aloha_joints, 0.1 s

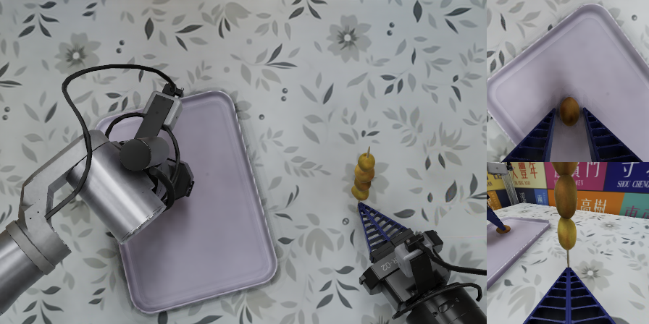R joints 14 -30 24 -95 13 -18 -62, 350 -149 56, 85 49 -19, 50 -86 0, 2. L joints -40 40 -45 -95 39 70 61, 425 134 31, 34 -15 -93, -39 -92 1, 39. Camera 134 28 1151, 26 -1 -97, -3 -100 0
[-0.691, 0.692, -0.779, -1.656, 0.674, 1.229, 1.064, 0.37, 0.243, -0.529, 0.423, -1.654, 0.223, -0.309, -1.078, 0.02]

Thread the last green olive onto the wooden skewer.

[-0.696, 0.678, -0.784, -1.628, 0.669, 1.216, 1.071, 0.38, 0.243, -0.529, 0.423, -1.654, 0.223, -0.309, -1.078, 0.00]
